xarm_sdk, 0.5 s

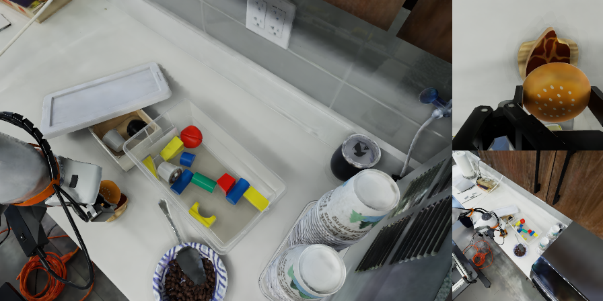R 574 -179 67, 21 3 -98, 21 97 8, 69. Camera 577 -527 707, 35 29 -89, 63 -78 0
arm.set_servo_cartesian([573.6, -178.8, 67.2, 175.4, 11.4, 166.8])
arm.set_gripper_position(663)

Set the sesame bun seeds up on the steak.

arm.set_servo_cartesian([566.3, -176.5, 33.6, 175.6, 11.9, 166.4])
arm.set_gripper_position(282)
